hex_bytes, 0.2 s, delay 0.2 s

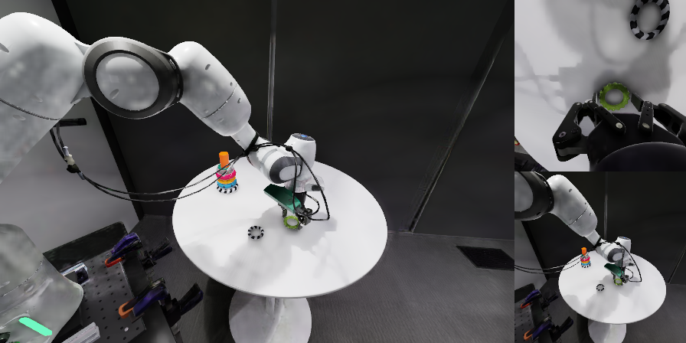R 134 536 553, -1 100 1, -61 -1 79, 78. Camera 544, 0 49 87, 100 0 0

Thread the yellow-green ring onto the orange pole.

80080080080B8087FB8F7
